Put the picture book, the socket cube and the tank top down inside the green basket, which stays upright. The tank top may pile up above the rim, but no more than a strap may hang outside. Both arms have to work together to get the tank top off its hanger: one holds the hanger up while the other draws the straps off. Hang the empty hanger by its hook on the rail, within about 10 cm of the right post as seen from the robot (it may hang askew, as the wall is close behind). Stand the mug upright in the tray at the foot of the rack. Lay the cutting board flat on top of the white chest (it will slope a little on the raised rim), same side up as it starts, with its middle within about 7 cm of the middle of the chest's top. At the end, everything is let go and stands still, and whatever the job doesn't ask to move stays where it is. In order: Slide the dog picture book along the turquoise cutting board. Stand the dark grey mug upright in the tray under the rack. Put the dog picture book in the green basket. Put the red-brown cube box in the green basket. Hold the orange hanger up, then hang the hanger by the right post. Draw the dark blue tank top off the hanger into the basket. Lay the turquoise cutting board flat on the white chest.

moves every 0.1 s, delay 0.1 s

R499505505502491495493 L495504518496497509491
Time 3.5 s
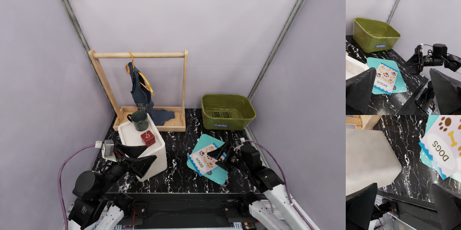C547 R553671330451553569559578482087 L477618312569476568552451430087

R497509511504482489493 L491507537491495518491
R495513515507473484489 L487509552488493526484
R493510519510467482493 L491508552486497530490
R491500521515463483489 L493510545487501531484
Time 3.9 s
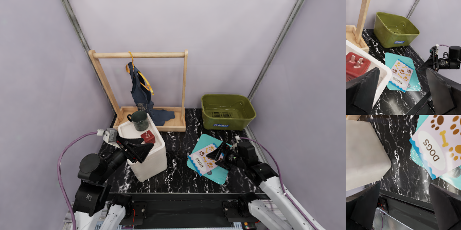C547 R553679332448563557571569488075 L472621329562499578569453444070

R491494523518462484493 L489510543489499532490
R491495523519462484489 L484510545490496533484
R492498521518462484493 L481511547489494534490
R493501520517462483488 L478511547489492534485
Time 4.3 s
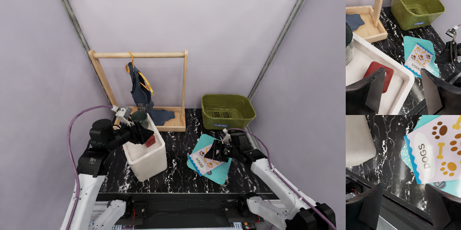C547 R551683339442568544580556519063 L469623346557529577581467452052

R494501519516462483493 L478511545489492534491
R494504517514462483489 L478511539490492531488
R493507514512461483493 L478506533492493529493
R493508513511461482488 L480503525494494524492
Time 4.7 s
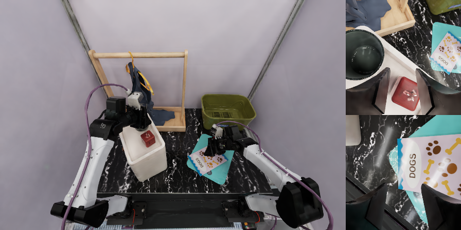C547 R550686346442574532577539550050 L465628362540554574591485461038

R494508513511462482493 L482501519495495521500
R495509513511462482489 L486500508497497514500
R497510513511463481493 L490496500499499509500
R499511514510464480488 L493494495501500505500
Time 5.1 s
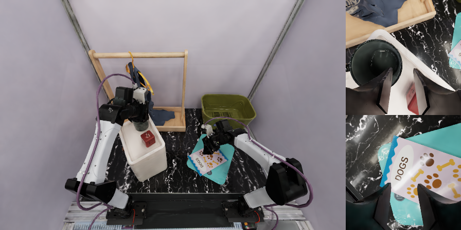C547 R547689351445581519560522577038 L461631368529565571594496465034

R500511514510464479493 L496490496503500503500
R500511515509464479489 L498489498504500502500
R501511515509464479493 L498488499504500502500
R502511515509464479488 L499489499504500501500
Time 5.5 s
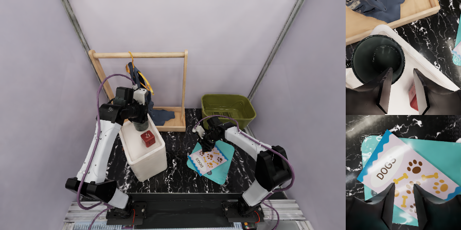C547 R546694356456589510535506594026 L460631367527566570594498465034

R502512514509465479493 L500491499503500500500
R502511514508465479489 L500496499
R502511516508465478493 L500497499
R502510517508464478490 L501497499
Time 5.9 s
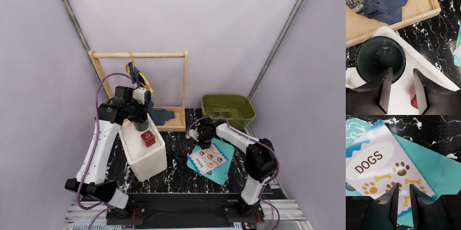C547 R545699361471595506504494600013 L460629367527565572594500465034

R502510517508464478494 L501497499
R502511516507465478494 L500497499
R502511517507466479500 L500497499
R502522513505474483494 L500498499
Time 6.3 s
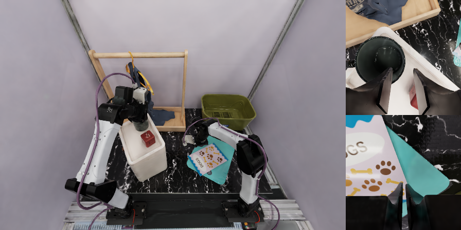C547 R544704366487599507471489595002 L460629367527564572594500465034

R503531509504481488500 L500498499
R502532506503488493500
R502532502502493495500
R500525501501495497500
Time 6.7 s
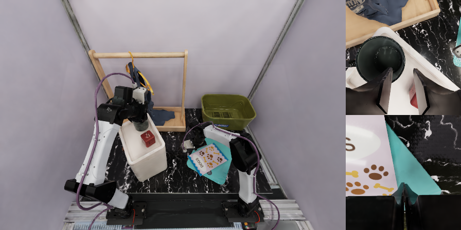C547 R545713368494599508457490590000 L460628367527564572594500465034

R498519501501496498500
R498512500500497498500
R499508498500497498500
R500505496499497498500
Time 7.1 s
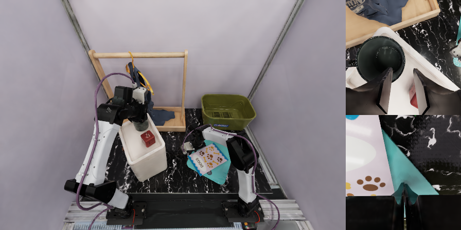C547 R545716370494599510456488589000 L460628367527564572594500465034

R500505495499497498500
R501505494498498497500
R501505494498498497500
R501505494498498498500
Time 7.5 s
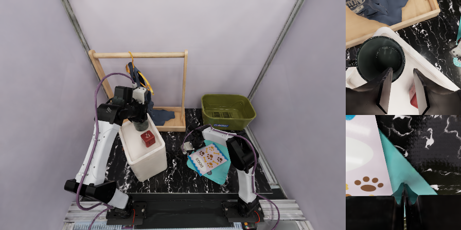C547 R544716370494599511456487589000 L460628367527564572594500465034

R501505494498498498500
R502505494
R502504495
R502504495
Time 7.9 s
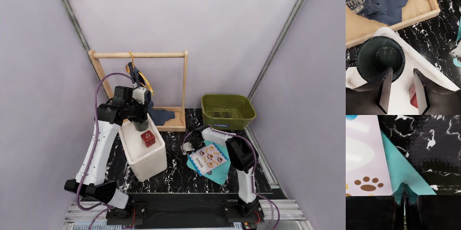C547 R544716370496599512454487588000 L460628367527564572594500465034

R502504495497501500500
R502504495497501500500
R504503490497501500500 L502509506
R506502487 L505518512
R508502483 L507525517
R509502479497501500500 L508529519
R513503473495501499500 L507524518
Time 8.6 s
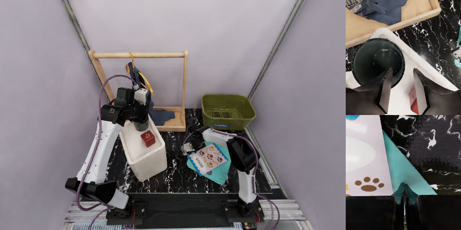C547 R545716369495599514453485587000 L461634369527565571594500465034

R515503468495501499500 L505519516
R516503464494501499500 L505518514
R517503461494502499500 L504517513
R518503459494502499500 L504513510
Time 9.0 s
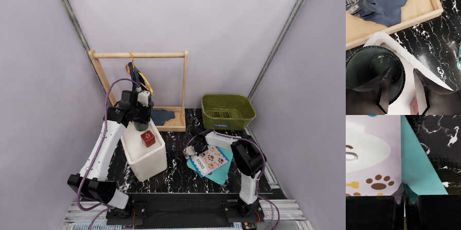C547 R549716363495599515452484586000 L463639372527565571594500465034

R518503458494503500500 L502509507
R518503458494503500500 L502507505501500500465
R500500500500500500500 L500500500
R500500500 L500500500500500500514
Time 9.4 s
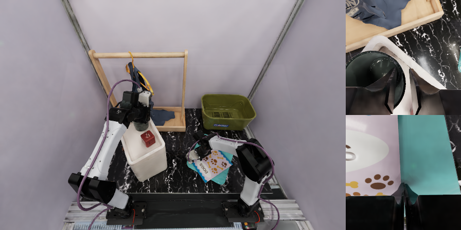C547 R552716356495599516451484586000 L463639374527563573594500465008

R496500506 L500501500500500500527
R497500505 L500501499500500500524
R497500504
R497500504
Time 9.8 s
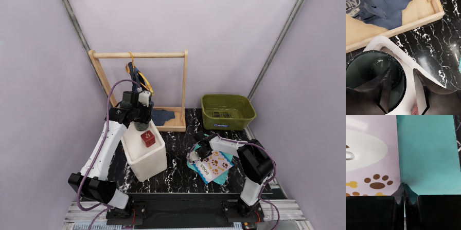C547 R552716356496599515451486586000 L463639374527563573594500465034

R497500504
R499499500497502501500 L501505501
R501499495495504502500 L502509502498500500500
R504499489494505502500 L502509502
R506499484495505502500 L502509502
R509500478495504502500 L501509501499500500466
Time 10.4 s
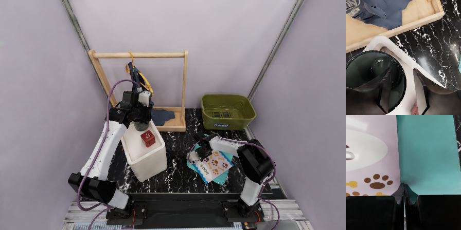C547 R553716356496599514451486586000 L463639374527563573594500465034

R511500471494504502500 L501509502499500500466
R514500468494504501500 L501508501499500500478
R514500468494504501500 L502508501498500500492
R513500470495504501500 L501496499498500500492
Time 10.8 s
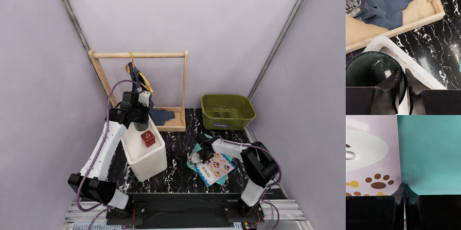C547 R555716351496599514451486586000 L463639374526563573594501465008

R511500472495504501500 L501486498498500500492
R509500476495504501500 L500478497
R506500481495504501500 L500477497
R505500483495503501500 L499472498
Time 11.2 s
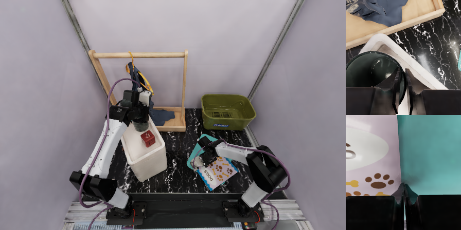C547 R558716346495599513452486587000 L463638373526567570594499466008

R505500484495503501500 L499470498504501499492
R505500483495503501500 L500469499504501499492
R505500483495503500500 L500471501504501499492
R505500484495503500500 L500474501504501499492
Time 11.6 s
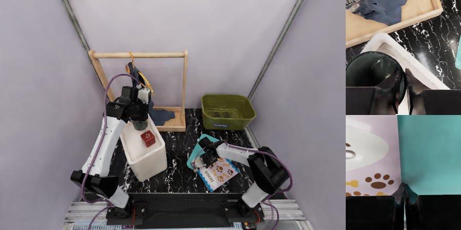C547 R558716345495599513452486587000 L462633372526567570594499466008

R504500485495503500500 L499477500504501500492
R505500484495503500500 L499477500504501500492
R505500484495503500500 L499476500505501499492
R505500484495503500500 L499478502505501499492
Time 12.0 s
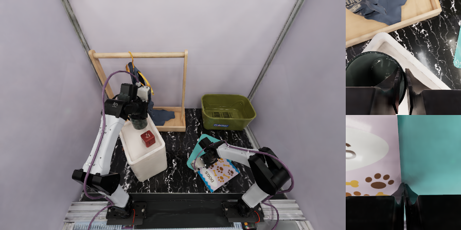C547 R559716344495599513452486587000 L462630371526567569594499466008

R504500485495503500500 L499481502505501499492
R504500486495503500500 L500484503505501500492
R504500487496503500500 L500485504505501499492
R504500487496503500500 L500484504505501499492
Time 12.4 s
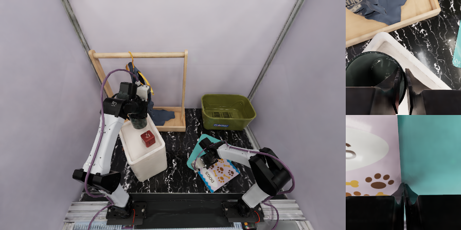C547 R559716344495599513452486587000 L462630371526568569594499466008

R503500488496503500500 L500484504506501499492
R502500491496502500500 L500485504505501499492
R501500493497502500500 L500490503504501500492
R501500493497502500500 L500492502503501500492
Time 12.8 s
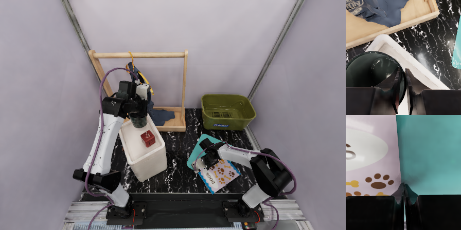C547 R560716342495599512454487588000 L463626371527565571594499465008

R501500494497501500500 L500497502
R501500495
R500500497
R500500497
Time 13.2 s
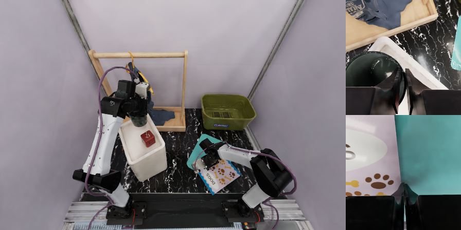C547 R560716341496599511454488588000 L463626371527565571594499465008

R500500498
hold
hold
hold
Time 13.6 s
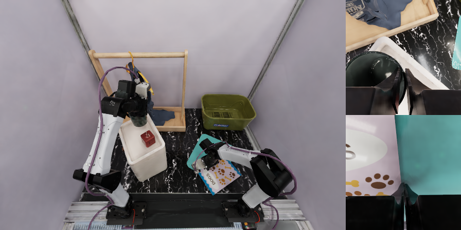C547 R560716341496599511454489588000 L463626371527565571593500464008

hold
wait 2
R500500497 L476496506504506498492
R502500494 L452494512507513496492
R502500494 L432492518510519495492
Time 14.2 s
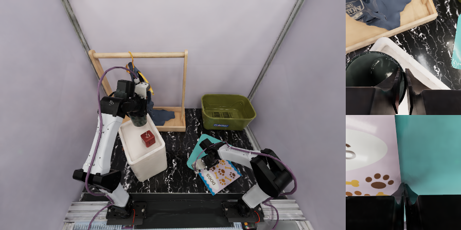C547 R560716340496599510454489588000 L458625373531563571592498462008

R501500496 L429494518511523495492
R500483500 L450502520510528495492
R498466502502501500500 L467508522509531494492
R495462492507506501514 L483521524507529493492
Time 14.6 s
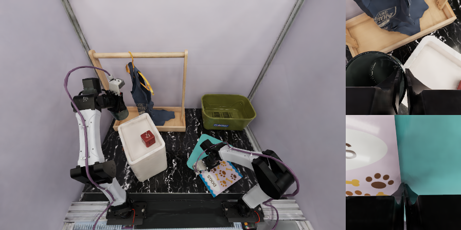C547 R562716336498600504455495589000 L430625383540555574588502452008

R487461491516512502507 L492529526505525493492
R483472485523517503507 L500539531504520493492
R488485479525521502500 L505544539505516494492
R492494480526525501500 L506548546506513494492
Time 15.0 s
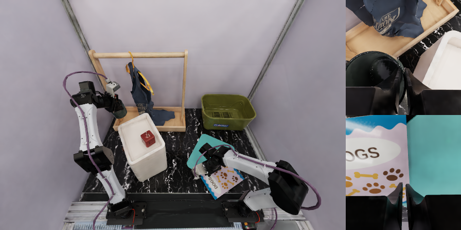C547 R559708324497599512461488591005 L424637394554552567578500437008

R490493486528527503500 L505553550505511495492
R485491493530527505506 L504555553505510495492
R482490494531527507506 L505556553505509495492
R482489494530526508507 L508554550504509495492
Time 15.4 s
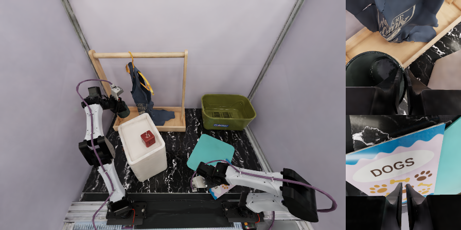C547 R559710312506596526475476594010 L420657410557550565575500434008

R482490493529526509500 L510549547505509495492
R484492491528526509505 L510542535504509497492
R485492489527525508500 L510536523504508498492
R483491488527524509505 L510532509502507500492
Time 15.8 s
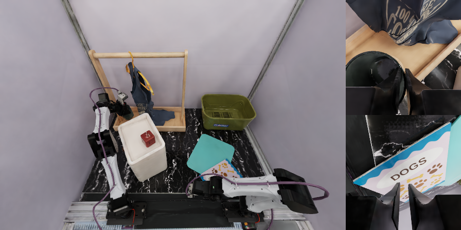C547 R557710303513590542491459591015 L418678423560550563573499432008

R478489488527523511500 L510531502501506501492
R473489485528522513506 L510540497499505501492
R472490481528522514500 L510551494496504502492
R474491483525519513500 L510547494496504501492
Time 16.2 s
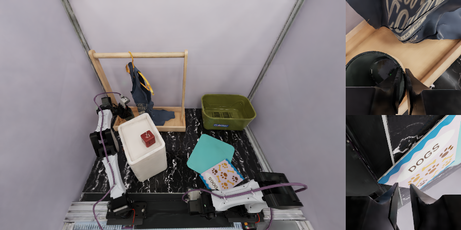C547 R556710295523581554506443582021 L418689424560551562571501430008

R476492486523517513500 L509537496497503501492
R479492496518512513500 L508526497499503500492
R481492503513506512500 L509520496
R481493508510502511500 L509514495499502498492
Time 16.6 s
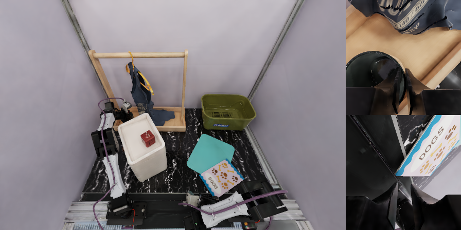C547 R556710289530574560520433572021 L418697425559553561570503429008

R479493509508499510500 L510512493497502498492
R478494509507497509500 L511512491495502497492
R477495509507496509500 L511512489494502497492
R479495509506496508500 L511512489494502497492
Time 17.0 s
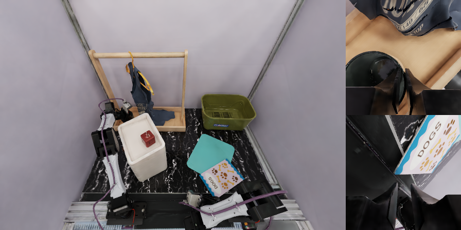C547 R554709289529573562523432570021 L418697426559551563570506429008

R485497508505497506500 L511512488494502497492
R490499506504497504500 L511512489494502497492
R493500504502498503500 L511512489494502497492
R495501502 L510511489493501497492
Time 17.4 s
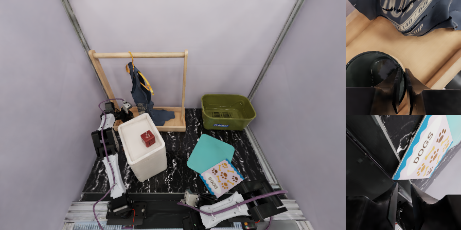C547 R551708291524571566524430567021 L418697426559551563570507429008

R497501500 L509511489493501496492
L509511490493501496492
L509511490493501496492
L509511490493501496492
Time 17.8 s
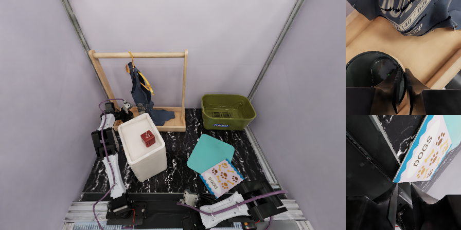C547 R550708291523571566525430567021 L418697426559551563569507428008

L509511490493501496492
R506500499499492499500 L509511490493501496518
R511500498499483499500 L509511490493501496518
R516500498500476499500 L508510490493501496516
R520500498500472498500 L500506494495499498500
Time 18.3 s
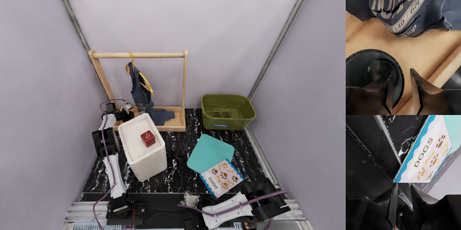C547 R552708290515572567518431570021 L422699424562552559568504426025

R518501500501471498500 L492492493497498499500
R518502501501471497500 L489479492497498499500
R517502501502471497500 L488466490498498499500
R517502501502471497500 L486454491
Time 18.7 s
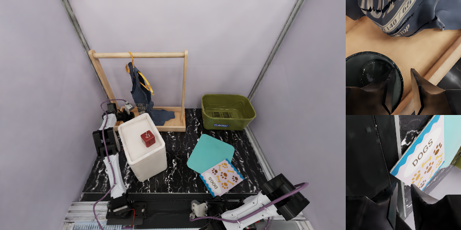C547 R557708289494573568498432573021 L423699421563554556567498426025

R516502501503473497500 L481442494504498500500
R516503502503476497500 L478432494508498500500
R514502503503480497500 L477429496511499500500
R514504505504483496500 L478426494513499500500
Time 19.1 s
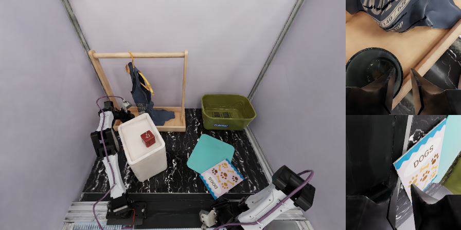C547 R560708287475573563480432571021 L420691418564554554569491428025

R514505507504486496500 L480420493516500500500
R512505508505490495500 L484429497516500501500
R512506509505491495500 L484425496517500501500
R510504509505493496500 L486435500517500502500
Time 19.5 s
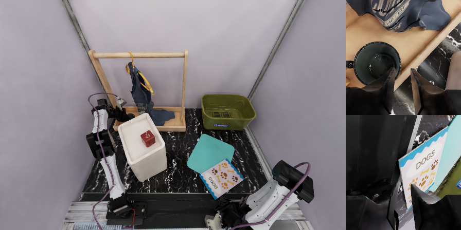C547 R562709287469573560472432568021 L417681414566550556569489429025

R508510511505494496500 L487432493517500501500
R505514513504497497500 L487428487518498501500
R503513512504498497500 L489434489517498502500
R502509508503498498500 L490445494516499503500
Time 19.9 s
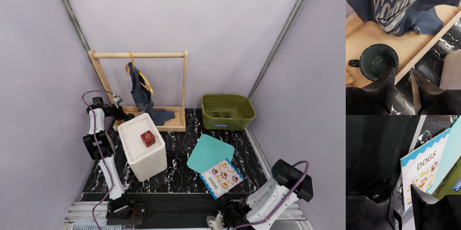C547 R563711289467573560468432565021 L415672410567546558569489429025

R501505505502498499500 L491457504515499504500
R502505504 L491471507512499504500
R504505505 L490475507511499504500
R505505506503499498500 L490475507511499504500
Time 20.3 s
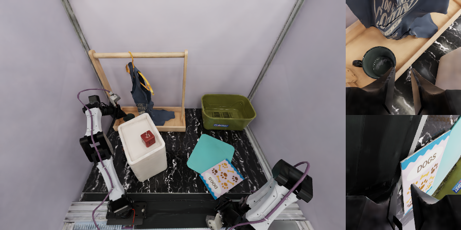C547 R562711289466572560467431565021 L415667409567544560569492428025

R504504504 L491476506511499504500
R503503502 L492478505509499503500
R502502500 L496481503507499503500
R501502500 L499488501504500501500
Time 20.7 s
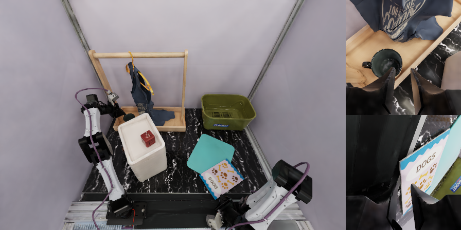C547 R563712290466571562467430563021 L413662411565541564570500429025

R501502499 L500497501
R501502499 L501504500
R501501499 L500506500
R501501499 L500505500
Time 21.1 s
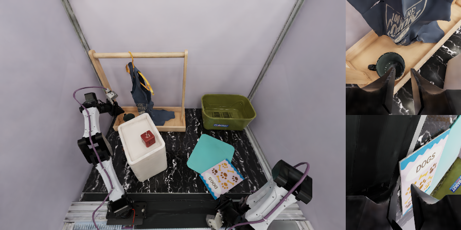C547 R563712290466571562466430563021 L413660411565539565570502429025

R501501499 L500506500
R501501499 L500505500
R501501499 L500506500
R501501499 L500505500
R501501499 L500505500
R501501499 L500505500
R501501499 L500505500
L500505500
L500505500
L500505500
L500505500
R498501498499506499500 L501492491500499499500
R495500498499511499500 L503481482502498498500
R492499496499515500500 L504469473503497497500
R490498494498512502500 L503459477507497499500
R486498492497512504500 L502441478513497501500
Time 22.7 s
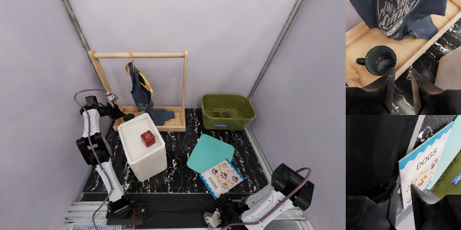C547 R564712291477571567469430564021 L414661405565541564572494431025

R484498491496513506500 L504438476514497501500
R481497491497516506500 L505443472512497499500
R482497492498512506500 L504454478510498500500
R485501495498508507500 L503455478511498499505
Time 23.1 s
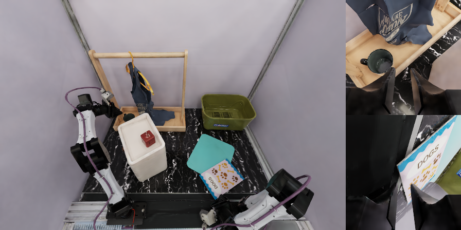C547 R562712290487571569477430568021 L415647398563535570574499433025

R487504498498505507500 L504456476510497498505
R487507500498504507500 L505455471510496497500
R487506500498503506500 L504457477510496499500
R488508500498501506500 L505453475513496499500
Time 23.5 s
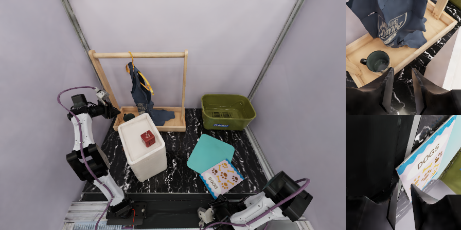C547 R561713291489571569480430569021 L416639391561529573577498436030

R488509501498500506500 L504454473514495498500
R488511503498500506500 L503455469514493496500
R488512505498501506500 L502450467517491496507
R488512506498501505500 L503446466520490495507
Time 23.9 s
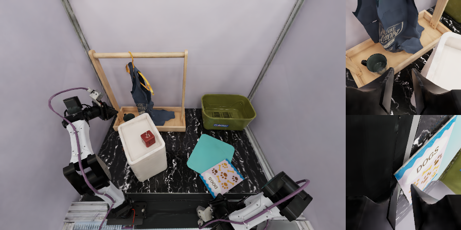C547 R561714293489571570480429568021 L417630382557520579581499442031

R488510504498500505500 L503455475518492497505
R488511503497500506500 L501455476519491496500
R488511503497500506500 L500456476520490495500
R489510501497501506500 L498459470521487492508
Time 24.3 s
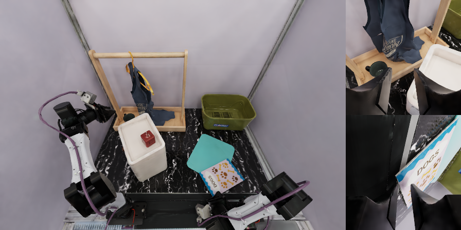C547 R560715296489570571479429567021 L418621373551506586586500449036

R490509498496501506500 L499453465525485492508
R490508496496501507478 L499447464527483492509
R491508495496502507478 L498445464528481491500
R491506497497502507487 L496450469526482492505
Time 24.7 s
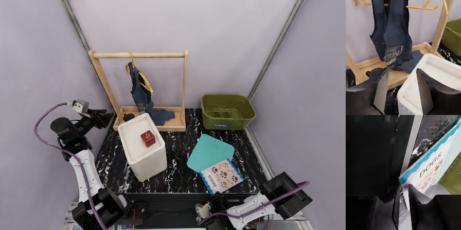C547 R560717296488571570479430568013 L420614362541487590591499458046

R492505497497502506487 L494456474523484492500
R492495497501502507487 L492467485517487494500
R492486497505502508490 L491477493512490495500
R492471499512502509490 L491484498508492497500
